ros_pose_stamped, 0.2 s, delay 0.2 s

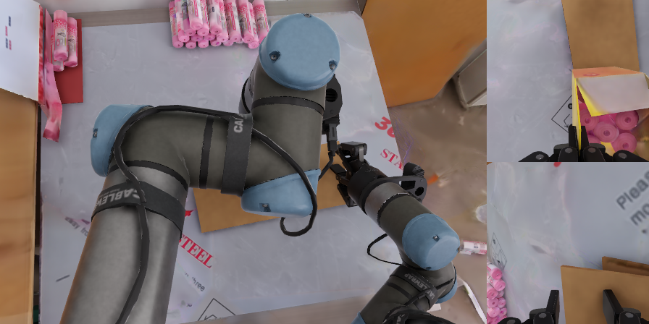R 568 -81 52, 69 19 -70, -70 -8 -71, 43. L 556 116 225, 14 1 -99, -99 -4 -14, 3. Camera 284 197 865, 32 -9 -94, -3 -100 9
right_pose: {position: {x: 0.5682, y: -0.0809, z: 0.0523}, orientation: {x: -0.702, y: 0.597, z: -0.219, w: 0.321}}
right_gripper: {position: 0.0428}
left_pose: {position: {x: 0.5558, y: 0.1159, z: 0.2254}, orientation: {x: -0.719, y: 0.691, z: -0.045, w: 0.053}}
left_gripper: {position: 0.0029}

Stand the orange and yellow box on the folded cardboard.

right_gripper: {position: 0.0434}
left_pose: {position: {x: 0.5475, y: 0.0865, z: 0.2011}, orientation: {x: -0.768, y: 0.636, z: -0.047, w: 0.058}}
left_gripper: {position: 0.0000}
